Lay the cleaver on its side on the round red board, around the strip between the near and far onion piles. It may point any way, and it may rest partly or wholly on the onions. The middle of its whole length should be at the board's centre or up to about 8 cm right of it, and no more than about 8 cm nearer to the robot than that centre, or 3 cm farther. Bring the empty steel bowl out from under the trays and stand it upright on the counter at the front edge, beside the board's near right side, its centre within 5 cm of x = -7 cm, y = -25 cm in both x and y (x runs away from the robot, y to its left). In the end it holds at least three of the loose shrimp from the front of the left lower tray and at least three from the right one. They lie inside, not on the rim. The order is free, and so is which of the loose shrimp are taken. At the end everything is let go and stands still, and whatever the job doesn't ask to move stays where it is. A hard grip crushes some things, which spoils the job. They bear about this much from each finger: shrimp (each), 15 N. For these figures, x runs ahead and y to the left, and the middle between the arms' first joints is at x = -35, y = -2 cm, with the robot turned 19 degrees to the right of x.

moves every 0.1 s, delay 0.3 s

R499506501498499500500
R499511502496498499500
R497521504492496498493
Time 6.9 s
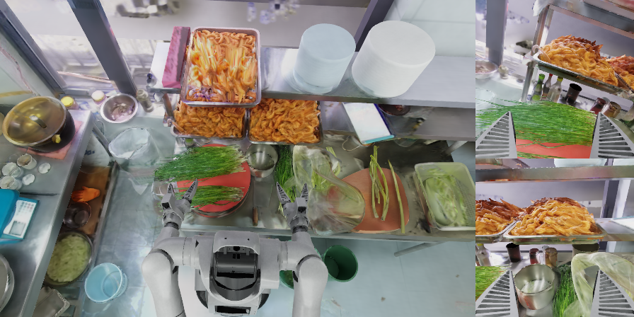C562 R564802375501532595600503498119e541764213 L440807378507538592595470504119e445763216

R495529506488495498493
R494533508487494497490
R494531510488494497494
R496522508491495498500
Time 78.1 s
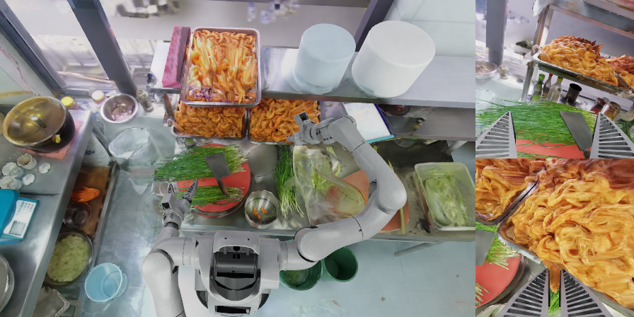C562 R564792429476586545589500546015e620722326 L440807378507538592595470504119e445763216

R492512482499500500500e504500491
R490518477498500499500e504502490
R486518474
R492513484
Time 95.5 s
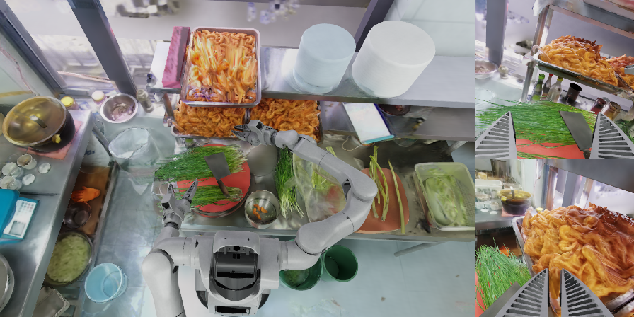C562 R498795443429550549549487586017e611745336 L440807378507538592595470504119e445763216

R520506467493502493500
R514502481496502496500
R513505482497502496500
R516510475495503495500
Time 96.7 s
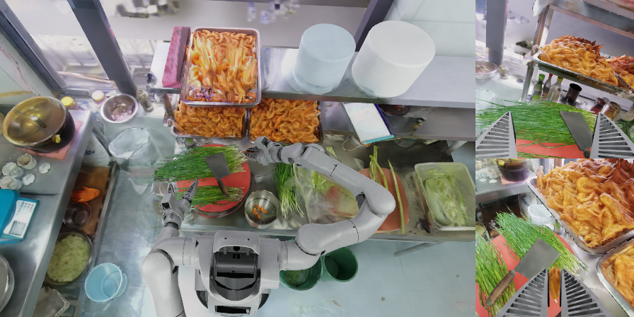C562 R513803416443571542555494583017e619740325 L440807378507538592595470504119e445763216

R517531471495504496500
R511521480496502497500
R511522480496503497500
R513526476496503496500
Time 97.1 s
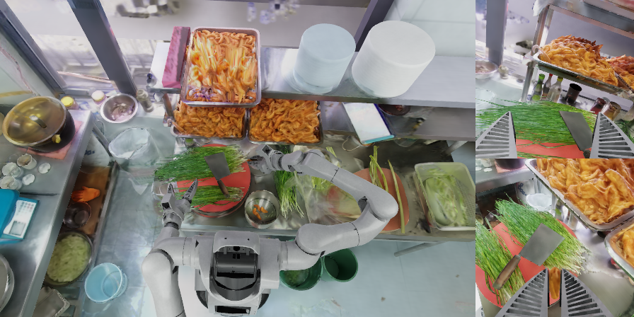C562 R519811407449576541559496581017e621741321 L440807378507538592595470504119e445763216

R515531469494503496500
R510521479496502498500
R511521479496503497500
R513525476496504496500
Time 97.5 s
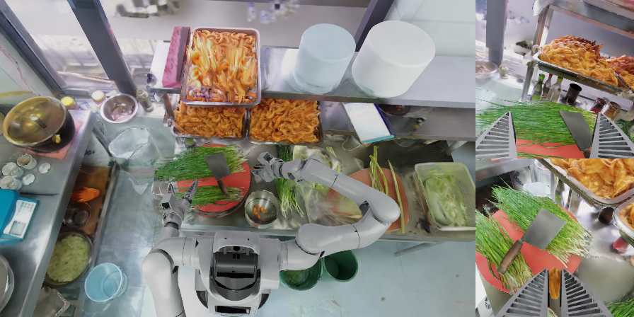C562 R522817400454579540562497579017e622741317 L440807378507538592595470504119e445763216

R515530470495504496500e503510485
R510521479496502498500e502509489
R510524475495502498500
R513526473495503497500
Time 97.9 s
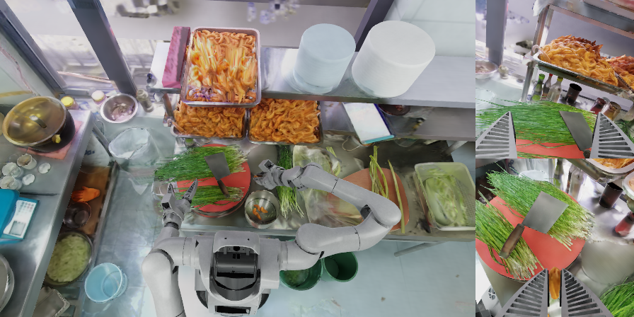C562 R527826392459583538566497575017e623743313 L440807378507538592595470504119e445763216

R515529470495504496500
R509520479496502497500
R508520480496502498500
R511526476496503497500
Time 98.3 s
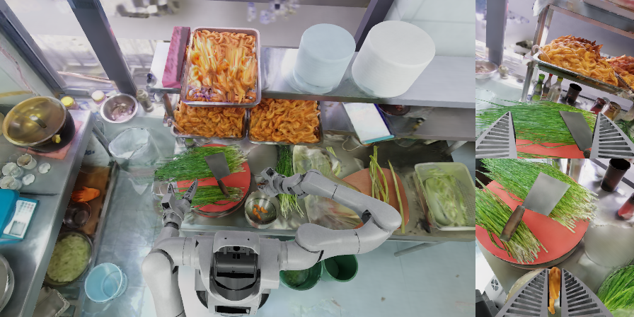C562 R531833385463586536568499573017e624745309 L440807378507538592595470504119e445763216

R513531471495504497500
R511532475496503497500
R510535479497503497500
R508534482497502498500
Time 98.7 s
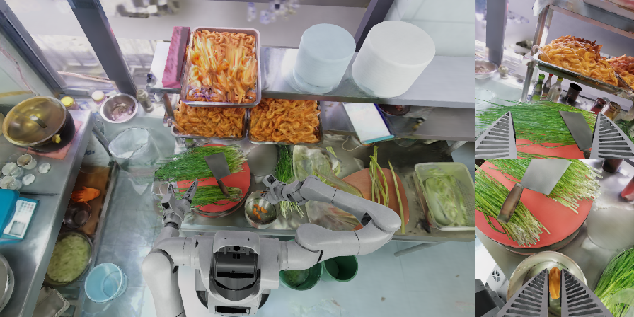C562 R536842376469589533571499570017e624747306 L440807378507538592595470504119e445763216

R506536485497501499500
R505538488498501499500
R503535489
R501536491e495519496
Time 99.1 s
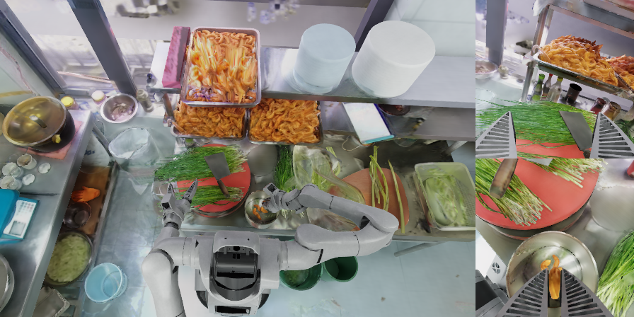C562 R540854369473591530574500568017e624750303 L440807378507538592595470504119e445763216

R499539493e493522497
R499537488
R498531491
R499527494
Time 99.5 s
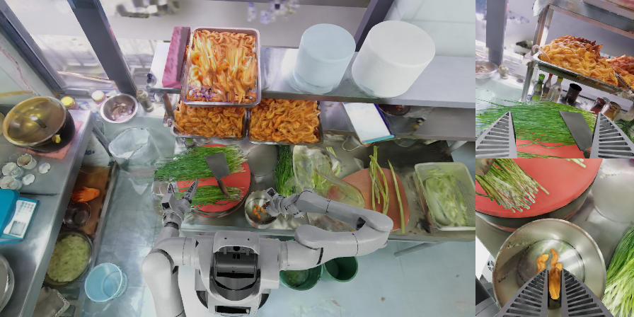C562 R541867369474592530574499567017e623755302 L440807378507538592595470504119e445763216

R498525494
R498520495
R499517495
R499511495
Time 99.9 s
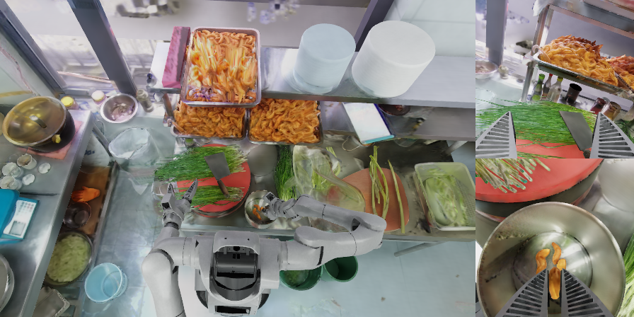C562 R541878367474592530574500567017e621760302 L440807378507538592595470504119e445763216

R499510494
R499509495
R500510495
R500509495
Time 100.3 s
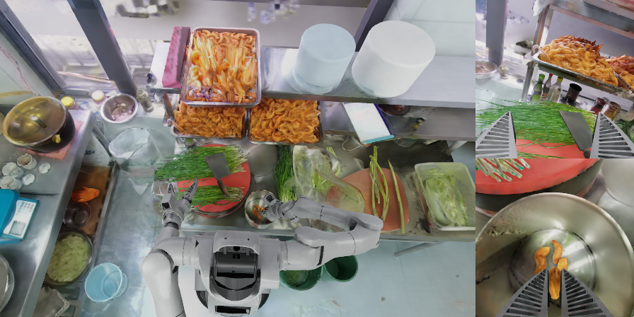C562 R541883367474592529574500567017e620763302 L440807378507538592595470504119e445763216

R500509495
R499509495
R499508495
R499506495499500500514
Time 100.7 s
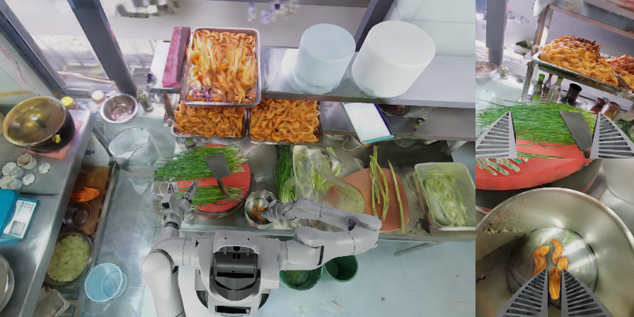C562 R541885367474592529574500567017e619764302 L440807378507538592595470504119e445763216

R500504495499500500509
R500503495
R500503495
R500503495
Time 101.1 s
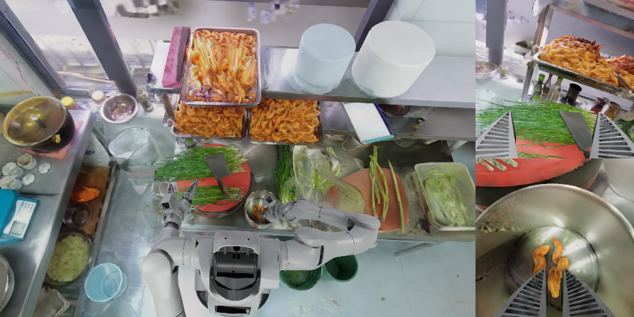C562 R541887367474592529574500567024e619765302 L440807378507538592595470504119e445763216

R500503495
R499502497
hold
hold
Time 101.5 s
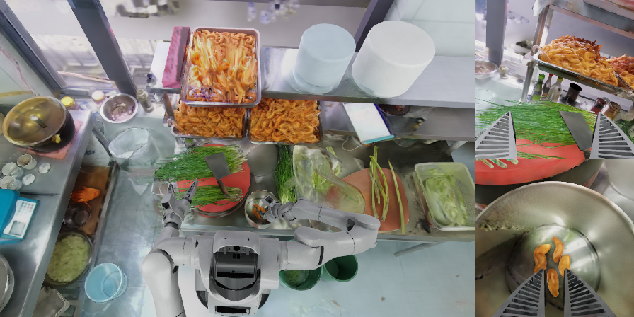C562 R541887367474592529574500567027e619765302 L440807378507538592595470504119e445763216

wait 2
R500491500
R500483500
R501466502
R502452506
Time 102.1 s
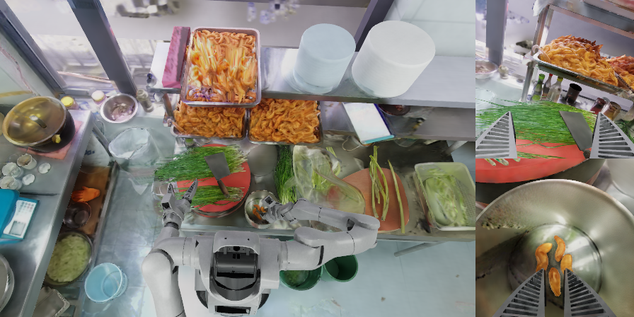C562 R540888366474592528574501567027e619764302 L440807378507538592595470504119e445763216

R502444508
R501441509
R496441515503500500500
R492443520504500500500
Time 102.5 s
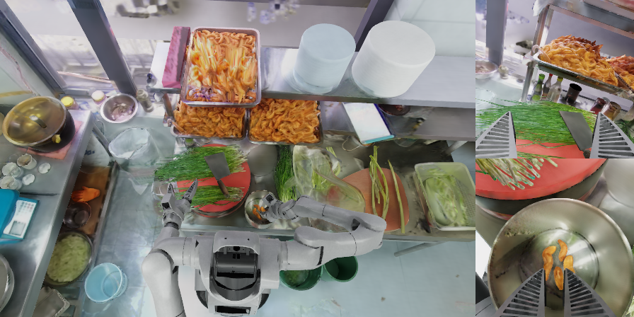C562 R540877364473592527574502567027e621760301 L440807378507538592595470504119e445763216

R486448528505501501500
R481451534506501502500e495500520
R475456538507501503500e491507524
R472467530505501503500
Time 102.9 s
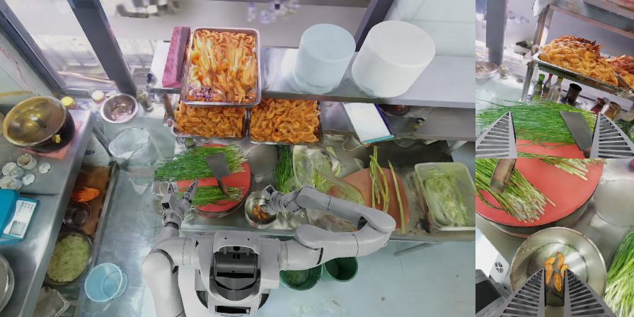C562 R537854369473592529575501566027e623753304 L440807378507538592595470504119e445763216

R471469532505501503500
R470463540506501503500
R470461541506501504500
R470461542507500504500
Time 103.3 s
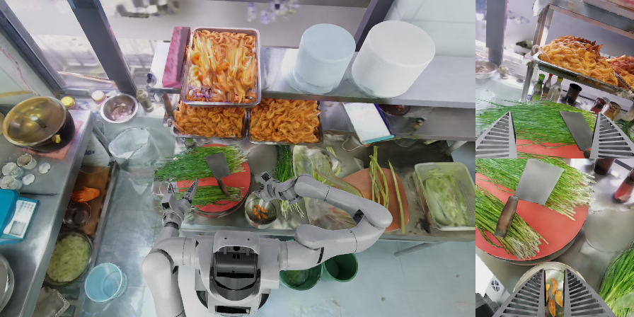C562 R530840381471589536577499564027e621754312 L440807378507538592595470504119e445763216

R471461541507501503500
R470461540507501503500
R469459540507501504500
R469459540506501504500
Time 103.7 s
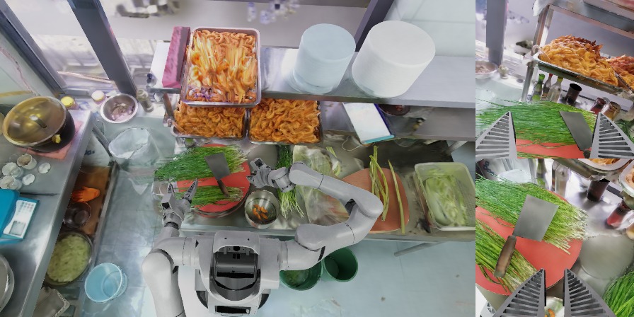C562 R518826398468584544578497562027e614755326 L440807378507538592595470504119e445763216

R469461541507501504500
R469462541508501504500
R472470538508501504500
R475475535508501503500
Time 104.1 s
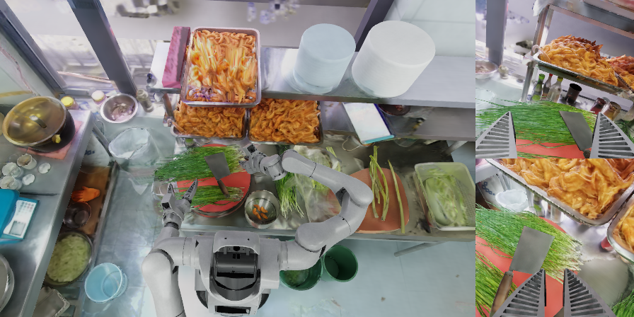C562 R508813413466579551580496560027e606754337 L440807378507538592595470504119e445763216

R479481528506500503500
R478486529507500502500
R478490532508500502500
R479493525507499502500
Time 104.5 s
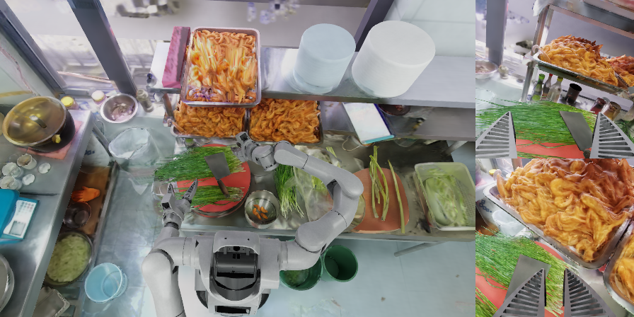C562 R498804427463572558581493559027e599754344 L440807378507538592595470504119e445763216

R482498521506499502500
R485502518505500502500
R487503515505500501500
R489502512504499501500
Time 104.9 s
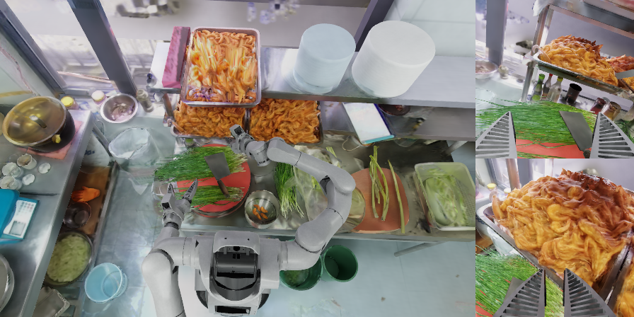C562 R491800439462565565581489558027e593756348 L440807378507538592595470504119e445763216

R490501510503499501500
R495500506
R496500504
R496500506502500500500
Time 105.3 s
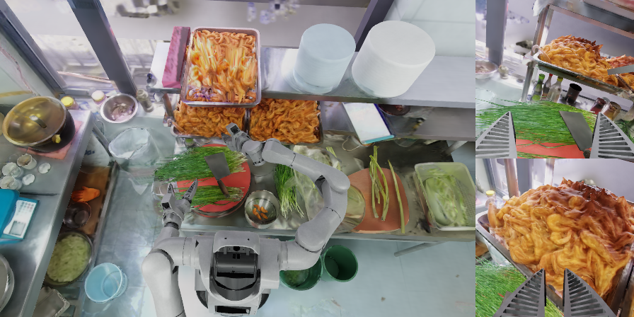C562 R487801445460560569580486558027e590758348 L440807378507538592595470504119e445763216

R496500506
R496500505
R496500505502500501500
R496499505
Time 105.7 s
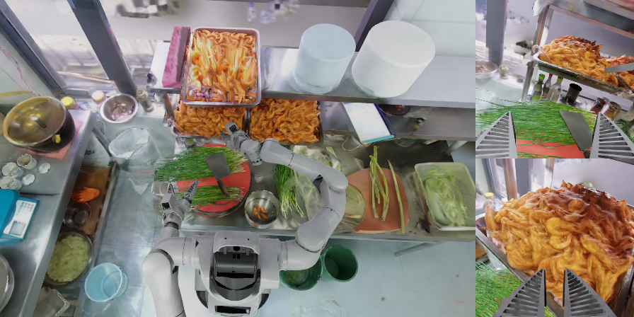C562 R485801447460559570581485557027e588759349 L440807378507538592595470504119e445763216

R496501503
R497500503
R499499502
R500498501
